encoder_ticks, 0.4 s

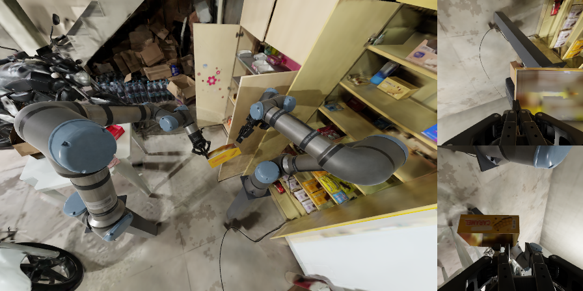R joints -73 -63 -126 -106 137 -244, 182 -309 476, -49 61 -62, -74 8 66, 30. L joints -129 -107 -104 -78 45 -34, 175 -129 353, -63 -39 -67, 18 -91 36, 2. Camera -274 -24 1078, 57 -21 -79, -21 -97 11
1215,1331,614,848,3606,-734,30,576,826,862,1158,2563,1661,2

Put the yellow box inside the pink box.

1217,1332,611,850,3607,-731,30,691,821,821,1235,2630,1575,0
